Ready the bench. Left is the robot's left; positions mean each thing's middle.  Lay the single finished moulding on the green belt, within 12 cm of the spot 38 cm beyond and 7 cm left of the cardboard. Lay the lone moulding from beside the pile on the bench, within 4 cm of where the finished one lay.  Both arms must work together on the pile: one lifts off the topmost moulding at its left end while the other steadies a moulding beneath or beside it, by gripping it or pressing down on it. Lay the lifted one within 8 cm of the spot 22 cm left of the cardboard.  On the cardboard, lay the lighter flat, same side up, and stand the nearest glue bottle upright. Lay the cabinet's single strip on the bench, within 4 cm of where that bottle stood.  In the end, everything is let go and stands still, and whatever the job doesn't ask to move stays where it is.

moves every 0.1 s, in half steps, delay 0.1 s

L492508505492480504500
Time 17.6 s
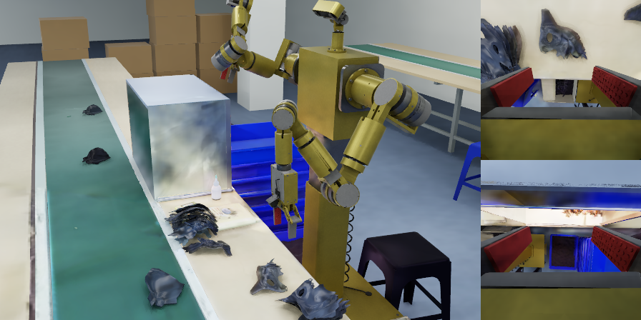C520 R484615818471595488463501593084e497567765 L534681587504600500462501593085e577651593

L485512507485460507500
L479522516478442509500
L473528520472428507500
L475530523471426502500
L475528521470426500500
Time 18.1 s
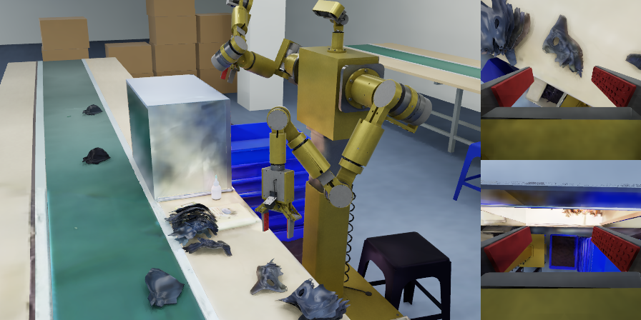C520 R484615818471595488463500593084e497567765 L528687590502598483421513560084e575655604

L475536523472428496494
L477544521473430492494
L486548516484456492495
L493550508493478495500e496498505
L498534499496488499500e504502484
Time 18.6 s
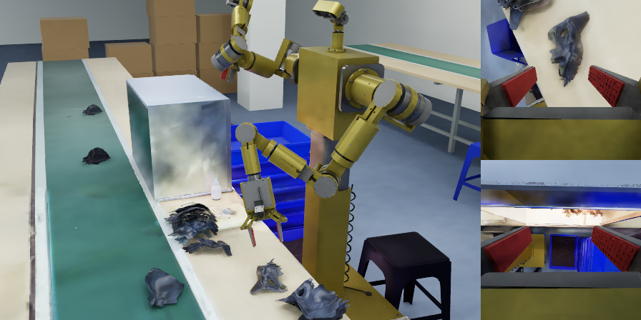C520 R484615818471595488463500593084e497567765 L522698596521593468403524506077e568655619

L502518494
L502508494
L501500496
L501498496
L502498494
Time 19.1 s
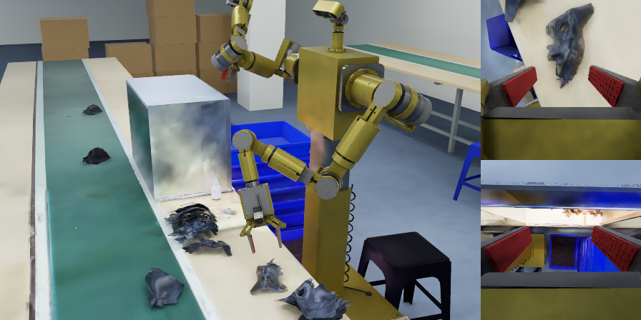C520 R484615818471595488463500593084e497567765 L522702596522592468403524503077e569655617

L500498494
L499498496
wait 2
L501524498
L501548498500496500500
L503550499
L502540501
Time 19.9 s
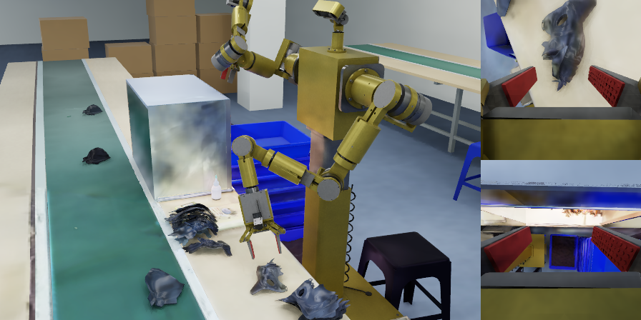C520 R484615818471595488463500593084e497567765 L522708596522592468403524501077e571657617

L503530499e509504482
L503520499e506500479
L501506496498500499460
L500496500500500500460
L499496502500500500460
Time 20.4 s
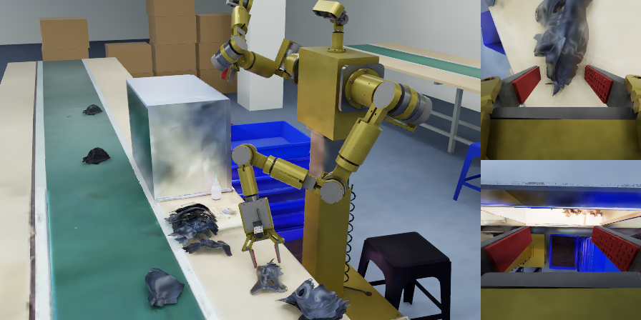C520 R484615818471595488463500593084e497567765 L523714595523592468403524500058e573658615

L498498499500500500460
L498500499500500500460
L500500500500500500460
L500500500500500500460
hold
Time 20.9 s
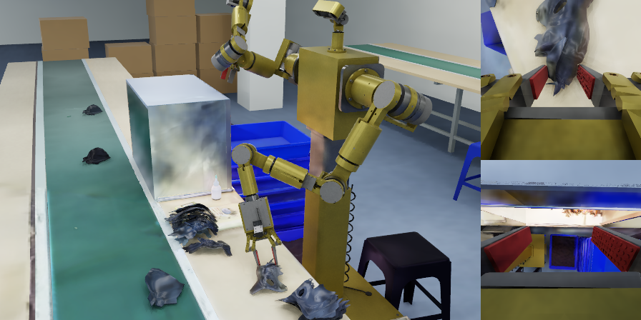C520 R484615818471595488463500593084e497567765 L523714595523592468403524500047e572658615

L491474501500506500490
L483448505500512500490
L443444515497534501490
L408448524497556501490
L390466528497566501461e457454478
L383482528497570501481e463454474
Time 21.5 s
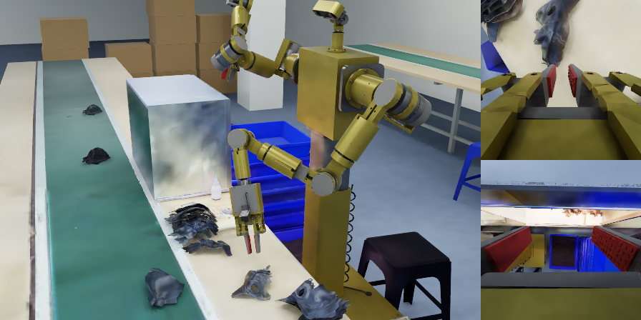C520 R484615818471595488463500593084e497567765 L508702600511592462408524531010e565651614

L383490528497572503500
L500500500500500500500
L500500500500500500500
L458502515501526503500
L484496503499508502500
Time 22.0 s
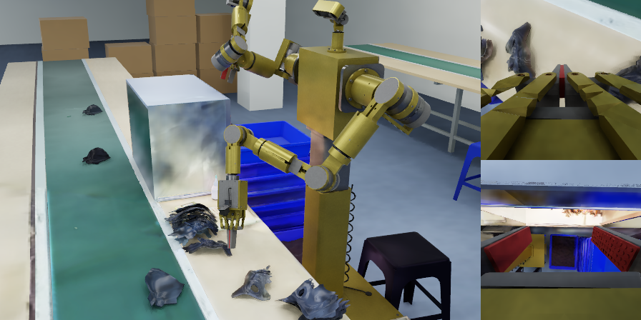C520 R484615818471595488463500593084e497567765 L494702603498591460423525559000e560645611

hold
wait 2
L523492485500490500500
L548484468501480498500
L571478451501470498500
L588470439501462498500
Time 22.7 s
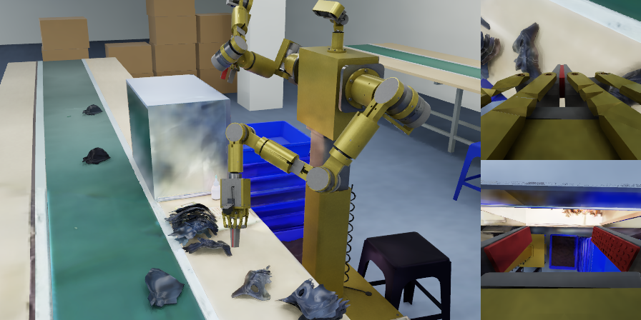C520 R484615818471595488463500593084e497567765 L499699599501591460419525553000e562646608

L582484445503464499540
L568496453502470501540
L545518470500482500540
L522538487500490500540
L510532495501496498538
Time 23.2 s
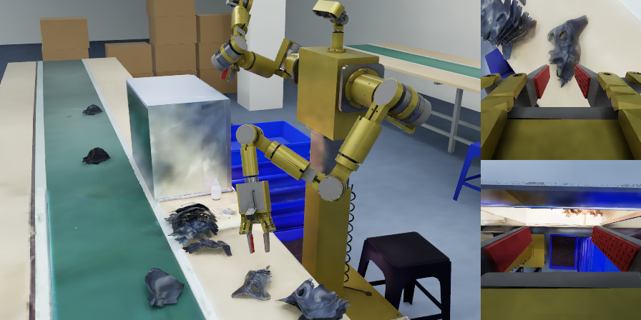C520 R484615818471595488463500593084e497567765 L516698587512592462408524531046e569651603

L503520497501500498527
L500508500500500500511
hold
hold
hold
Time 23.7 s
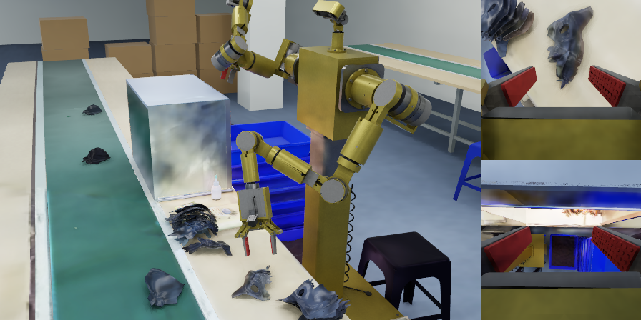C520 R484615818471595488463500593084e497567765 L517701587513592463408525530078e571653603

L503526499
L502552501500498500500
L504550501
L502542501
L503530499
L503520499
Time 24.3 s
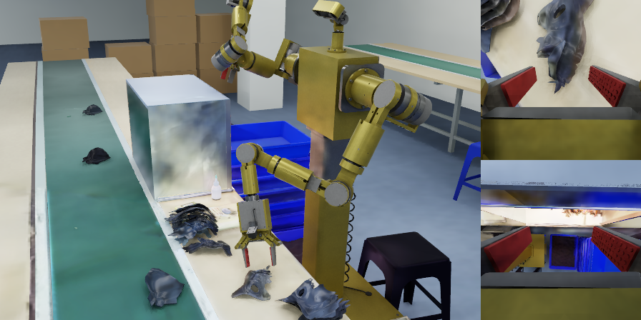C520 R484615818471595488463500593084e497567765 L517712587513592463407525529078e574656603

L500506500500498500460
L502496501500498500460
L500496500500500500460
L500500500500500500460
L500500500500500500460
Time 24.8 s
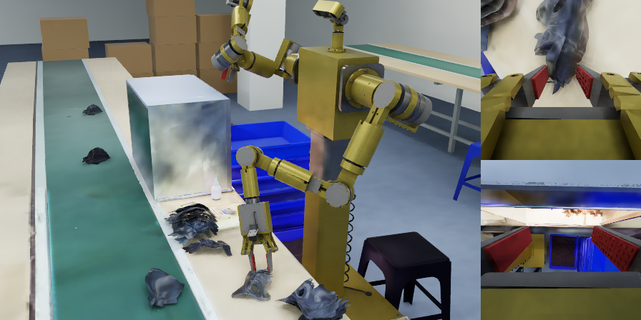C520 R484615818471595488463500593084e497567765 L518714587514592463407525528044e575656604

L500500500500500500460
L500500500500500500460
hold
L500500500500500500514
L500500500500500500513
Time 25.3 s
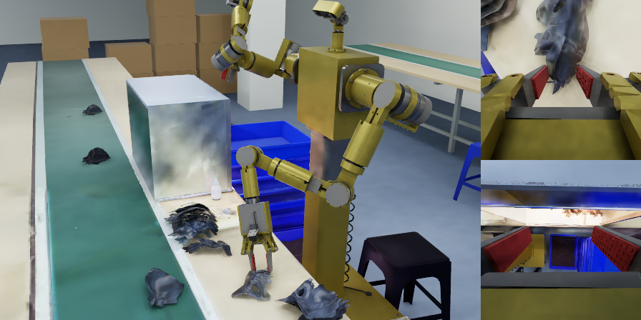C520 R484615818471595488463500593084e497567765 L518714587514592463407525528044e575656604

L500500500500500500513
L500500500500500500507
hold
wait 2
L500508500510502502500
L500516500521504506500
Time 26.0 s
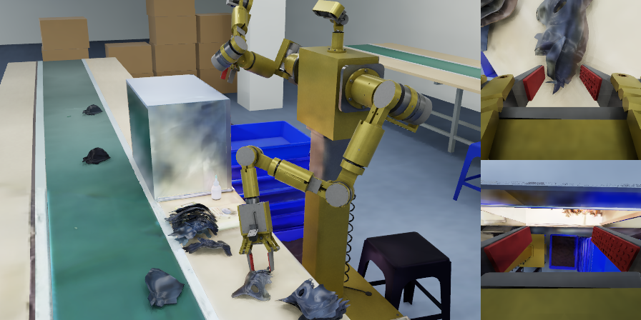C520 R484615818471595488463500593084e497567765 L518714587513592464407524529056e575656603

L501510496514502503460
L503502497502500501460
L502500501500500500460
L499500502500500500460
L500500500500500500460
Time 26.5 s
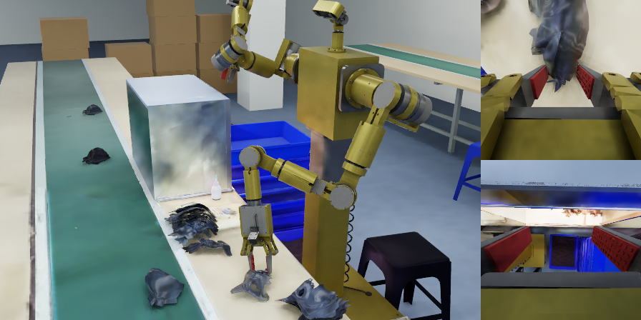C520 R484615818471595488463500593084e497567765 L517715587510595471407519532046e578657601

hold
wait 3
L500500500500500500523
L500500500500500500523
L500500500500500500522
L500500500500500500508
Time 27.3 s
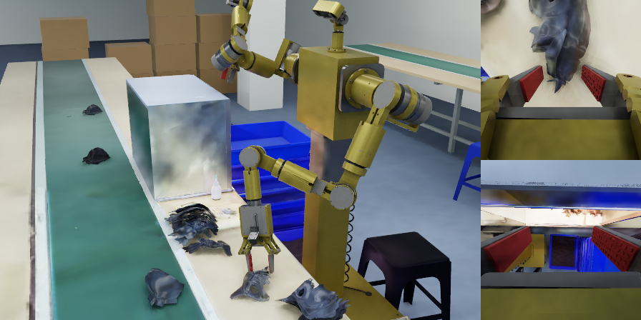C520 R484615818471595488463500593084e497567765 L517715587510595471407520532064e578657601

hold
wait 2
L495504490498490518500
L492506480493480538500
L500508487496486524500
L504506499
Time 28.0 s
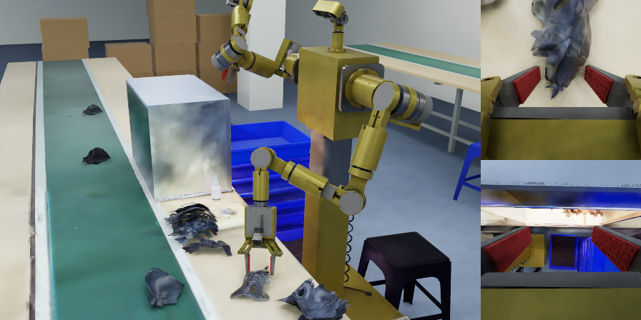C520 R484615818471595488463500593084e497567765 L516716585498595469403506523067e585661601

hold
hold
L499500504
L498500510
L499500508500500500460
L499500504500500500460
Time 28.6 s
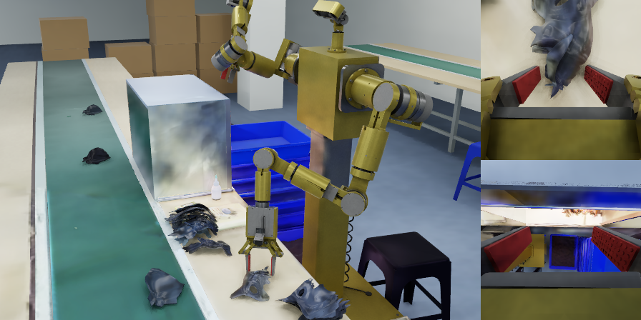C520 R484615818471595488463500593084e497567765 L516716586497595469403505523062e586662601

L498500499500500500460
L500500500500500500460
L500500500500500500460
L500500500500500500460
hold
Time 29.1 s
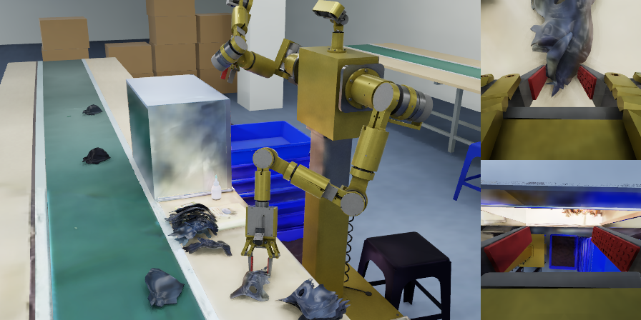C520 R484615818471595488463500593084e497567765 L516716586497595469403505523049e585661601

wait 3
L490472505500506500490
L478442509500512500490
L433442525497532501490
L398452539495550502490
L383468547495558502490
L378484547495560502490
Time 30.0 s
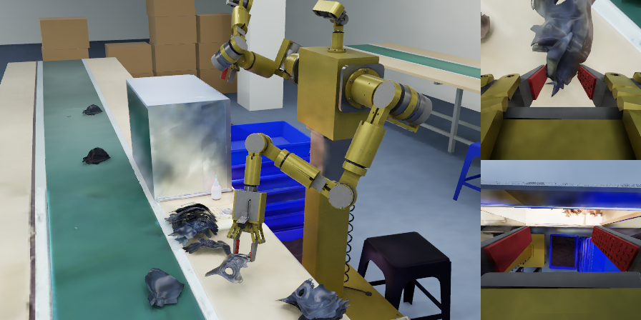C520 R484615818471595488463500593084e497567765 L504705591490594469411505544049e577656600

L376492548494560504490
L375494550494562504490
L377498551496562505490
L376498548496560505490
L376502548498560506490
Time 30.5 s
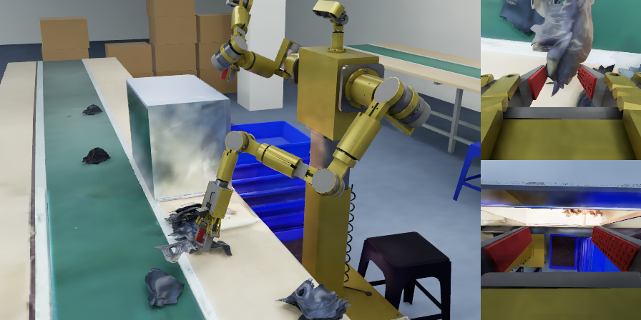C520 R484615818471595488463500593084e497567765 L466704607468592479457506590049e562642600

L377504551498562506490
L385518547498558506490
L388532544501554504490
L428540529501534503490
L462538516501514503490
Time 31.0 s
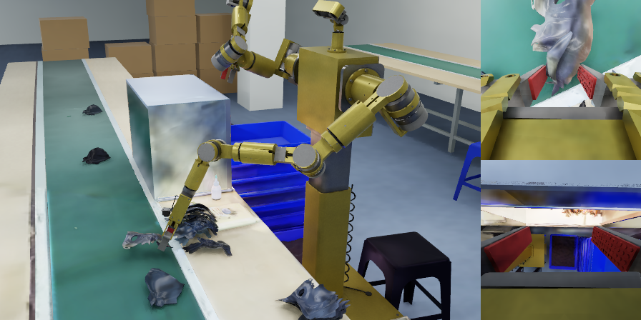C520 R484615818471595488463500593084e497567765 L437709619457590498508506599049e550628607

L485532507500508500490
L497518503
L499506502500500500530
L500502500500500500530
L500502500500500500528
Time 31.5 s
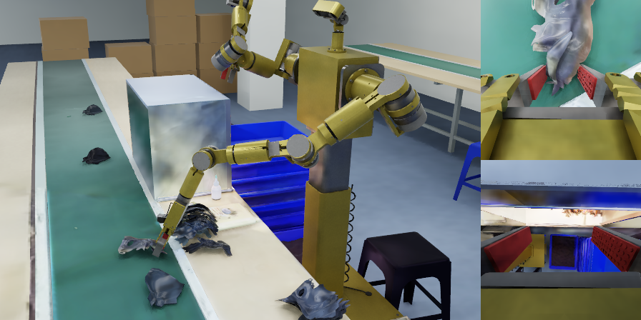C520 R484615818471595488463500593084e497567765 L433715621457590501515506599049e546622614

L500500500500500500511
hold
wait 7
L505468508499502502500
L510438514
L530430545502508507500
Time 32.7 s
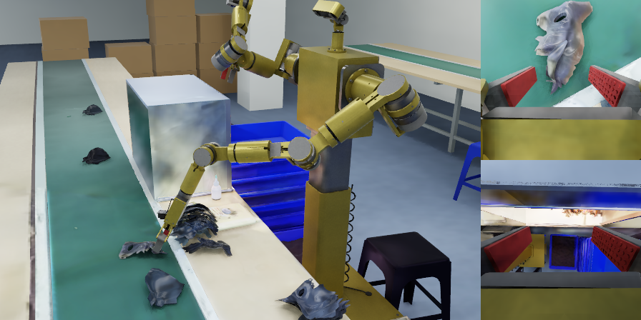C520 R484615818471595488463500593084e497567765 L433711622456590501515506599078e548625611

L554430575503514510500
L571454592505518510500
L574466601504518512500
L577478603505518510500
L577482605507520511500
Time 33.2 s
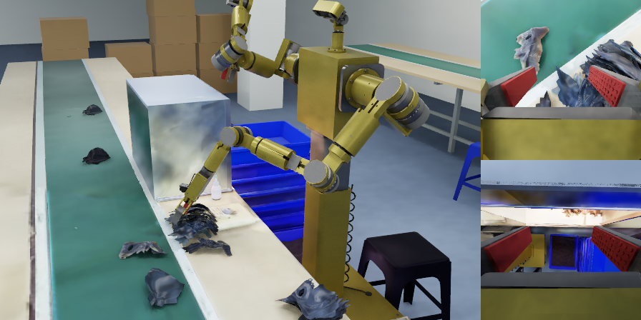C520 R484615818471595488463500593084e497567765 L449696645449585511528505596078e559640602

L577484605507520511500e550570527
L578484607507520509500e550572544
L576484613510520508500
L577488609507520509500
L577486611507518509500e548554556
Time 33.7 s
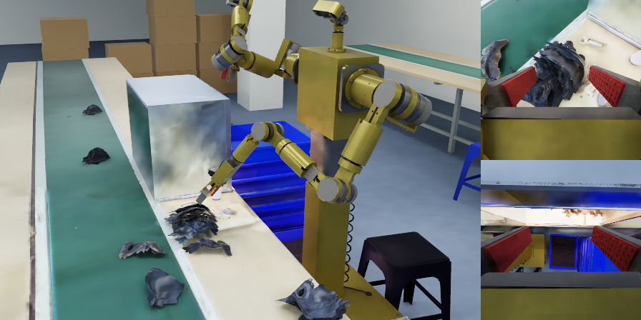C520 R484615818471595488463500593084e497567765 L469690673444579526545503589078e571655608

L573488610508518507500e550554572
L572490618510520508500
L570494617510520508500
L551512617509518505500e542532571
L529528613507514505500e542528583
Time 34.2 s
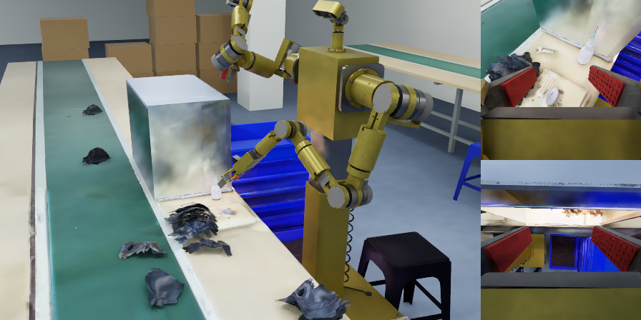C520 R484615818471595488463500593084e497567765 L487688703444572541560501580078e582665621

L508534582504508501500
L490536545
L487524525e513506535
L491514514e518508532
L498508506
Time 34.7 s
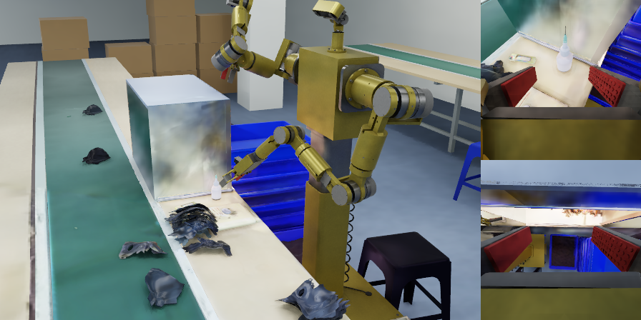C520 R484615818471595488463500593084e497567765 L488695719445570546565500576078e587669634

hold
hold
hold
L484514515
L470528530
L458542540
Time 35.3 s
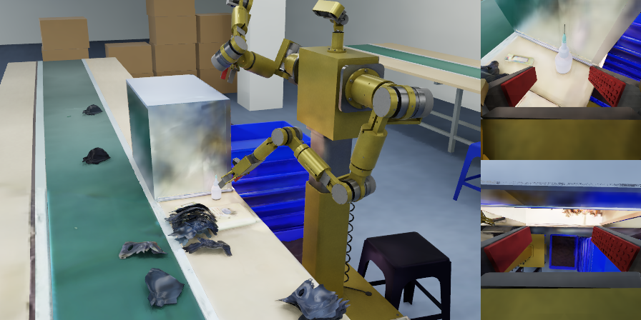C520 R484615818471595488463500593084e497567765 L485698722445570546564500577078e587669637

L449556545
L460546534
L475532523
L484520513
L489514507
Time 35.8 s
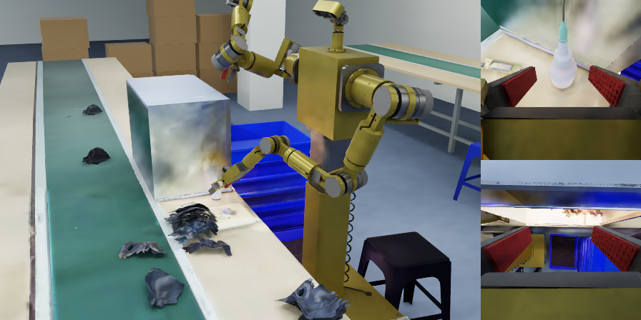C520 R484615818471595488463500593084e497567765 L476709731445570546564500576078e582665643

L494506504502500501460
L499502502502500501460
L500500500500500500460
L500500500500500500460
L500500500500500500460
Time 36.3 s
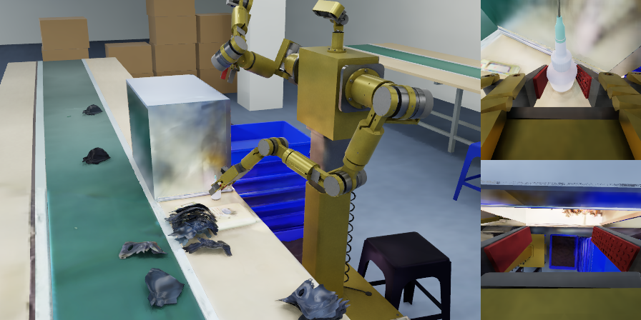C520 R484615818471595488463500593084e497567765 L474710731445569547564499576042e582665644

L500500500500500500460
L500500500500500500460
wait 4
L503470497
L507440492
L522434468
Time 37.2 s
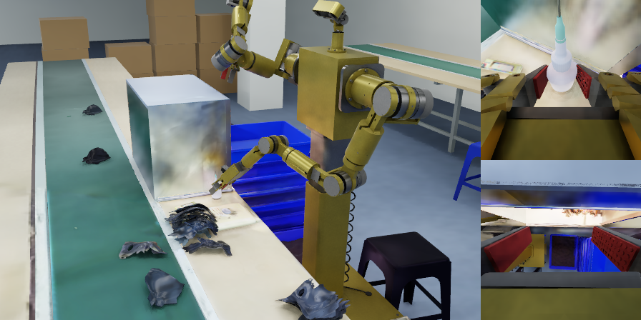C520 R484615818471595488463500593084e497567765 L475706730445570546564500577042e582665643

L538442444
L554462422
L569480406
L561508414
L553524426
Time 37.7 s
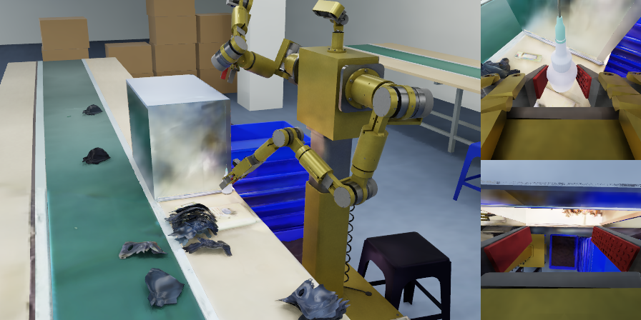C520 R484615818471595488463500593084e497567765 L488695712445569547564500577042e590670632

L534542455e568522489
L516550480e557518514
L508538495
L505522498
L503510499500500500530
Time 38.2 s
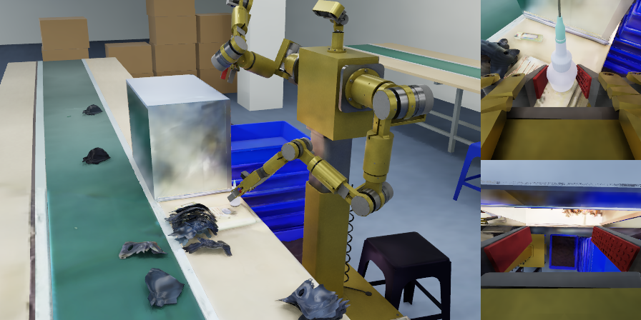C520 R484615818471595488463500593084e497567765 L494704704445569547564499576042e602674627

L500502500500500500530e509502512
L500500500500500500529e506502513
L500500500500500500511
hold
hold
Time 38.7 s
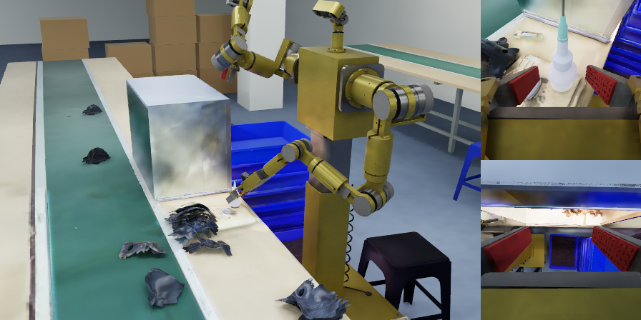C520 R484615818471595488463500593084e497567765 L494705704445569547565500576071e603675628

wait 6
L514478484
L529456468499498497500
L515450442493490491500
L495450421487484484500e445484516
L459470408483478477512e401466521
L428488406481470470512
